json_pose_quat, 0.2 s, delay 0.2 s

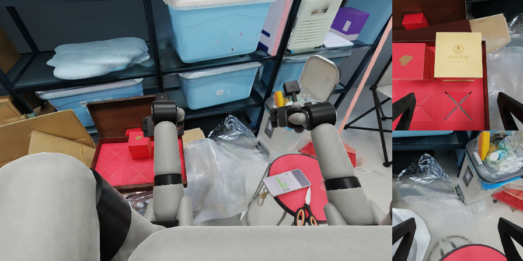R 603 -269 246, 76 -11 -64, 2 -98 19, 89. L 568 180 210, 58 15 -80, 14 -99 -8, 89. Base. Camera 64 58 720, 70 0 -72, 0 -100 -1
{"right": {"position": [0.603, -0.269, 0.246], "rotation": [0.084, 0.905, 0.049, 0.414], "gripper": 0.089}, "left": {"position": [0.568, 0.180, 0.210], "rotation": [0.061, -0.948, -0.053, -0.307], "gripper": 0.089}, "base": [0.000, 0.000, 0.000]}

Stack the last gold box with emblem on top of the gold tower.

{"left": {"position": [0.562, 0.179, 0.209], "rotation": [0.061, -0.949, -0.054, -0.304], "gripper": 0.090}}
